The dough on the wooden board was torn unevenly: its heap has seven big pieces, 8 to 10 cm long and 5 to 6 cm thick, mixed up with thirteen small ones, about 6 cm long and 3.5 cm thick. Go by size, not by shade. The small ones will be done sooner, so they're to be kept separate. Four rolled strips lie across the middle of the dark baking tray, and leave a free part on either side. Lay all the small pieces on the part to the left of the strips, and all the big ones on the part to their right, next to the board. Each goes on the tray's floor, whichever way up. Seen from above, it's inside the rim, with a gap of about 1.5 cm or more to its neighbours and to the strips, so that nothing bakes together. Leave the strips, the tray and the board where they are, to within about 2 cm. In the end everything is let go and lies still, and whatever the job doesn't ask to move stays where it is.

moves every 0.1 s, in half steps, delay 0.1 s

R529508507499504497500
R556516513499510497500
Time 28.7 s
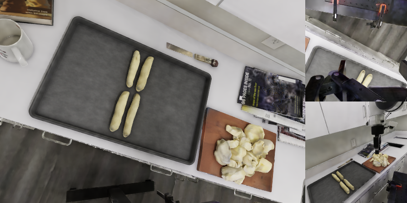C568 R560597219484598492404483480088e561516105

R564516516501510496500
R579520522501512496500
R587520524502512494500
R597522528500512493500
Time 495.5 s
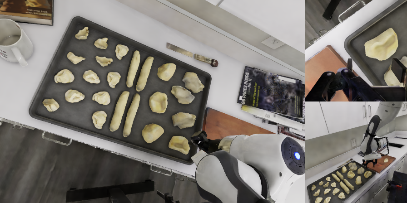C568 R592659249499600499440500580067e560509176

R595490477501522498500
R578490484501516498500
R580490484501516498500
R585488484501518498500
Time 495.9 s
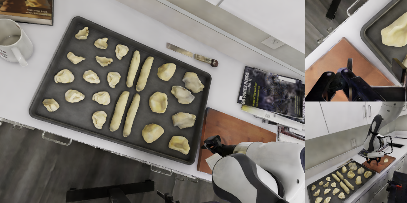C568 R603658245499600499448500586067e562509175

R598488483500520500500
R583488490500516500500
R588490491500516500500
R592492489498518499500
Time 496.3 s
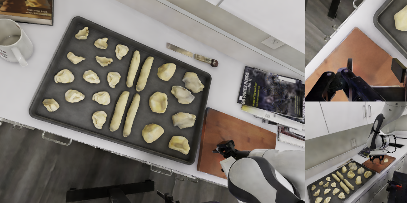C568 R613657241499600501457499590067e565509174

R602494484496520499500
R588496487496516499500
R593498487496516499500
R598498486496518499500
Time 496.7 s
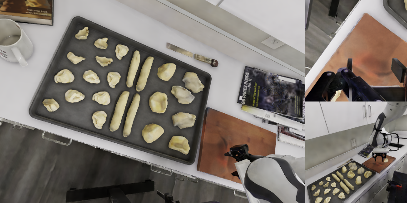C568 R623656237499600502466498594067e567510175

R610500482494520498500
R593500487494514498500
R597500485494516498500
R597500485494516498500
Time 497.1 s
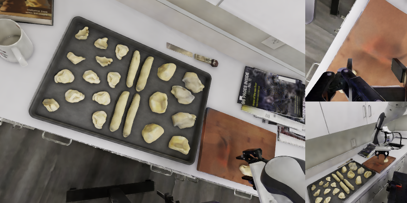C568 R634655234499600502476498597067e569511177

R602500484496518499500
R594500485496514499500
R585502487496512499500
R573502491494510498500
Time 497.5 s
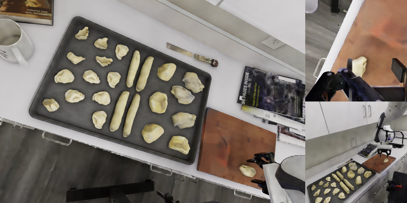C568 R645654231499600502485498599067e572512179

R567504494494510498500
R558504496496508499500
R553504497494506501500
R550502497494506501500
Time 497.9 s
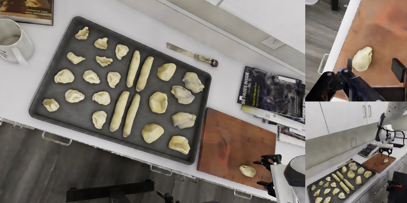C568 R650654229499600502490498599067e573514181

R547502498496504499500
R547502498
R545502497496504499500
R541502496
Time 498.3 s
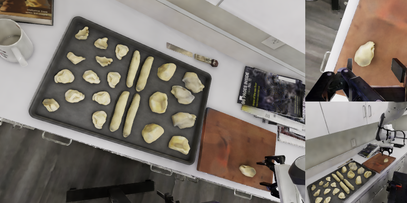C568 R653654228500600502492498600067e574514182

R536502500
R531502501
R528502502
R526502501
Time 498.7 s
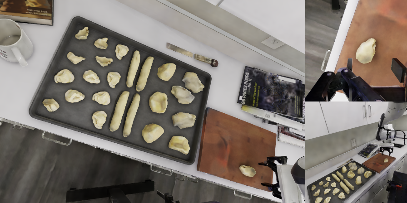C568 R655654228500600502493498600067e575515182

R526502501
R523504501
R518504502
R509504501
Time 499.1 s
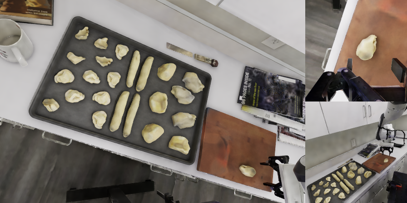C568 R657654228500600500493500600067e576516184

hold
hold
R497498501
R497496501
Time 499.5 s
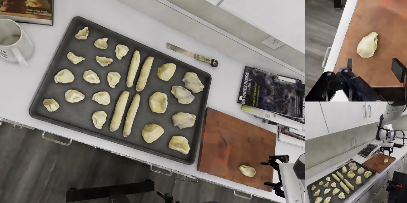C568 R658655228500600499493501600067e576517185

R497496501
R497496501
R496496499
R496496499
R496496499
R496496499
R496496499
R496498499
R496500499
R497500498
R497502498
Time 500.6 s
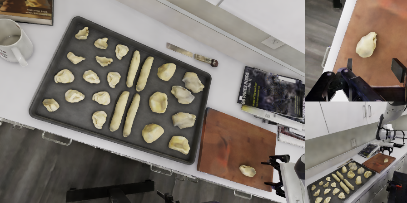C568 R658655228500600500493500600067e576517185

R497502498
R497502498
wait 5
R500504500500512500491
R497506501500524500491
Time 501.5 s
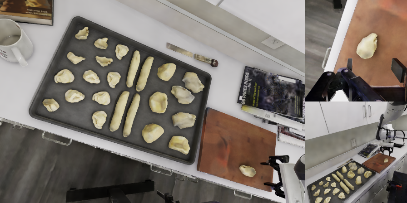C568 R658655228499600500493500600065e576516185

R497512501500540500493
R497516501498550499500
R497522501498552499500
R500526500497550498500
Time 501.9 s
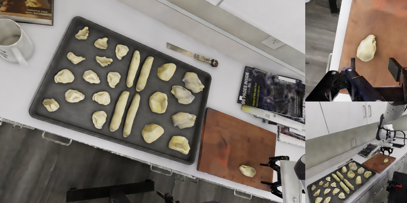C568 R656656228497600502512499599058e576517185

R504544501495544497500
R507558500494538494500
R512574501494526494500
R513584502494518494500
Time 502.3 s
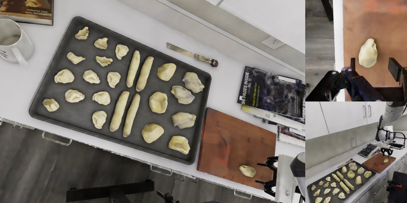C568 R655660228496600502530499596058e576519188

R515580503494512494500
R519574501494506494500
R522558503496504495500
R524544507497502493500
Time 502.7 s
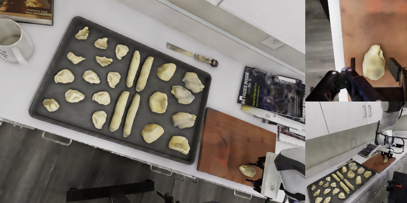C568 R653670227497600501534501594058e578523193

R526530508
R525520509
R523516508
R522514507
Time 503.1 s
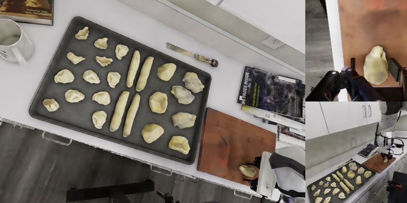C568 R654672227498600500534501594058e579525195

R522514507
R522514507
R518514505499500497460
R512512503498500499460
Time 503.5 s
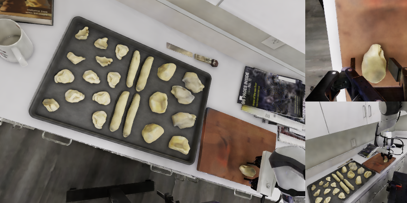C568 R656673228499600500534500594050e579526196

R508508503498500499460
R503502502500500500460
R500500500500500500466
R498500496500500500469
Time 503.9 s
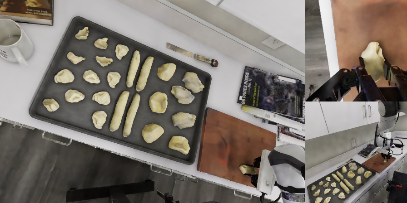C568 R657674229500600500534500594031e580527197

R498500496500500500469
R498500496500500500469
R498500496
R498500496
R497500498
R498500496
R498490496
R497480498
R497460498
R497442498
R494418498
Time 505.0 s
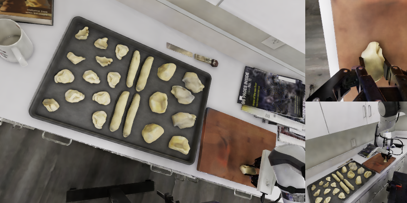C568 R658672228501600500534500594031e579526196

R486402500
R477418499499504504490
R472442498500504507490
R472466496500504507490
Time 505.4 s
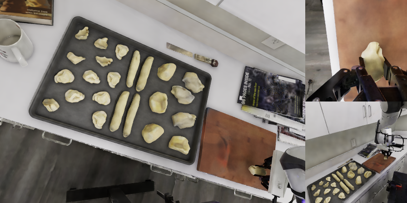C568 R660663229502600501532499595031e577522193

R474480492498504506490
R478484493497504505490
R480484494497504505490
R483482496
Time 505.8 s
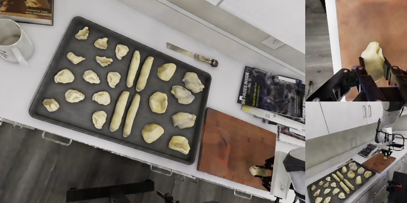C568 R658662228500600500533500594031e576520191

R488486499
R493490500
R498496499
hold
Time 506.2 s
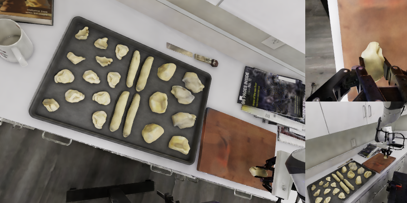C568 R656660228499600500534500594031e575519190

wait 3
R502502501
R502502501
R502502501
R502502501
R502502501
R502502501
R502502501
R502502501
R503502499
R503502499
R503502499
R477494509498496499490
R449484519498494499490
R446482519
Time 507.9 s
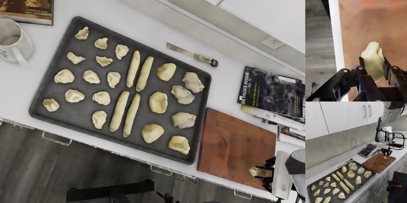C568 R655660229499600498533502594031e574518189

R427482523502494501490
R415484523503492502490
R406486522503490502490
R422486516504492501490
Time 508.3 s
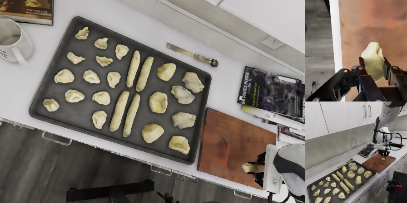C568 R644659233498600496529504596031e570517188

R421486517506492502490
R420488519506492502490
R411488522506490502490
R427488519504492501490
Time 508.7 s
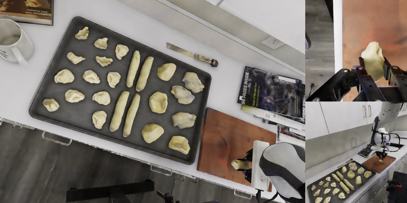C568 R632659237498600495524505597031e566514185

R423490521504492501490
R420490523506492502490
R411490525506492502490
R426490521506494502490
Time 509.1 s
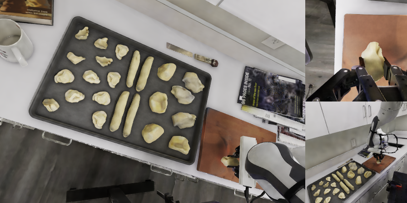C568 R621659240497600494520506598031e563513183

R421490524506492502490
R416492526506492502490
R406492529506490502490
R424492524506492502490
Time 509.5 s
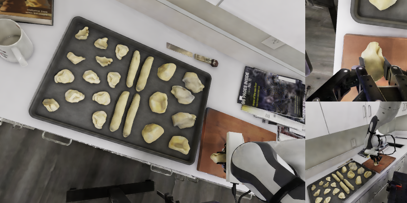C568 R610659244497600493515507599031e561512181

R421492524506492502490
R420492523505492503490
R410492527505490503490
R425492522505492503490
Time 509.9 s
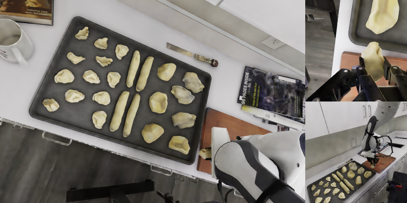C568 R598659247497600493511507599031e558511180

R422492523505492503490
R420490523505492503490
R410490527504490505490
R423490521504492505490
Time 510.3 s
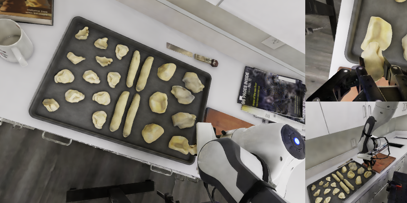C568 R587659251496600493506508600031e555511180

R421490522504492505490
R418490525504492505490
R409490528504492505490
R425490527504494505490
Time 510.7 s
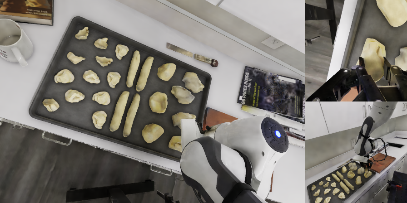C568 R576660254496600492501508600031e553511180

R422490530503494507490
R418490532503492507490
R409492536501492506490
R422494530501494506490
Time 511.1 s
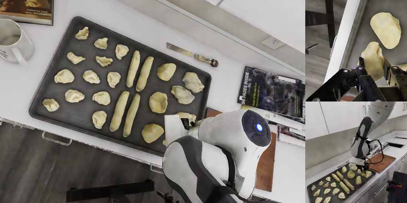C568 R564659258496600493496507600031e550511180

R420496531498494506490
R418500532498494506490
R411500537498494506490
R426502532498496506490
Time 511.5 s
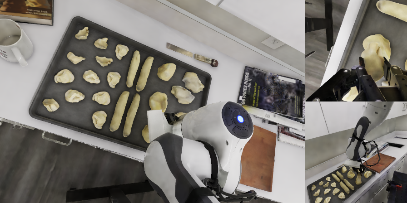C568 R553658261495600493491506599031e547512181

R421502532497494505490
R418502532497494505490
R408502537497492505490
R423502533498494506490
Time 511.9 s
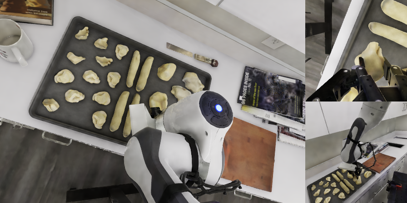C568 R541658265494600492487507599031e543513183

R420504533498494506490
R417504534497494508490
R408502537496492507490
R421502532497494505490
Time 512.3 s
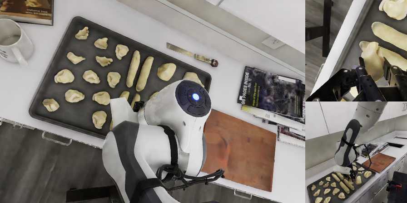C568 R530659269493599491482507598031e540515186

R418504532497494505490
R413504533498494506490
R404504537497494508490
R421502532497496508490
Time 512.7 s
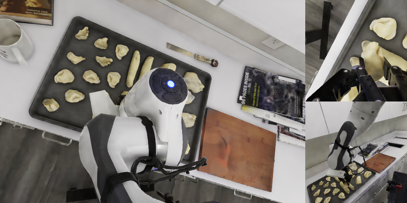C568 R517659273493599491477507597031e535518189

R418504532496494507490
R416506533496494507490
R404508537496492507490
R418508529497494508490
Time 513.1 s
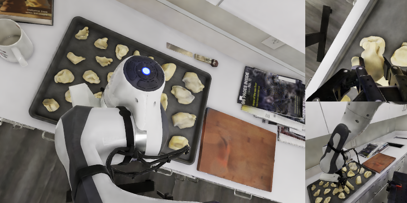C568 R508659276492599490473508596031e532521191

R418520529498494506490
R416532528496494507490
R420534526496496507490
R431548521496496507490
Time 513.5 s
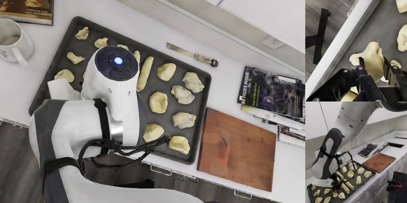C568 R497662279492599489469508595031e527525194

R444554516497498505490
R456554512498500506490
R468540512
R474534514501502506490
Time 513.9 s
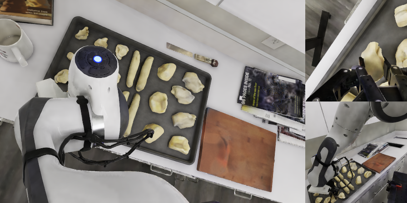C568 R492670279492599487468510594031e524530198

R477528513501502506490
R479526513503502507490
R478524512503502507490
R481522511503502507490
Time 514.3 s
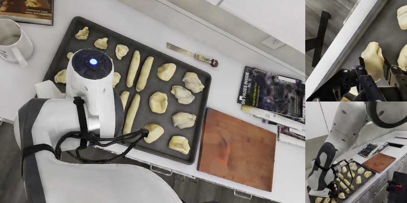C568 R491674279493599487468510594031e522532200

R481520511503500507490
R481520511503500507490
R481520511502500508490
R482514509502502508490
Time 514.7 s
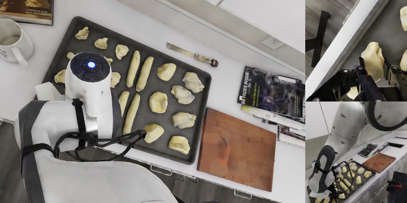C568 R491676279493599487468510594031e521534201

R482510512502500508490
R484504513503500507490
R484502513504500508490
R485502512504500508515
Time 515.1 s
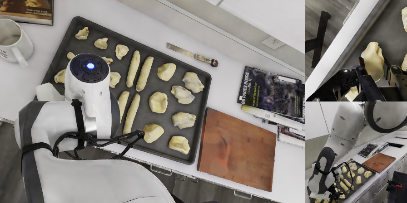C568 R491677279493599487468510594031e521535202

R486502510502500508515
R490502508501500506515
R494502508501498506508
R498502506
